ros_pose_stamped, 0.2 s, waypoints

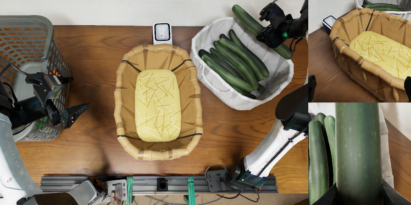R 504 -408 214, 52 11 -84, 54 -81 23, 36. L 281 245 306, 49 -77 -41, -84 -54 1, 94. Camera 67 56 789, 33 -4 -94, -9 -100 2
right_pose: {position: {x: 0.5040, y: -0.4084, z: 0.2143}, orientation: {x: 0.910, y: 0.306, z: 0.277, w: 0.033}}
right_gripper: {position: 0.0356}
left_pose: {position: {x: 0.2809, y: 0.2454, z: 0.3064}, orientation: {x: 0.738, y: -0.402, z: 0.473, w: 0.263}}
left_gripper: {position: 0.0945}

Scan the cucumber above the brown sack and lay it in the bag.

right_pose: {position: {x: 0.4945, y: -0.4201, z: 0.1544}, orientation: {x: 0.927, y: 0.276, z: 0.248, w: -0.049}}
right_gripper: {position: 0.0000}
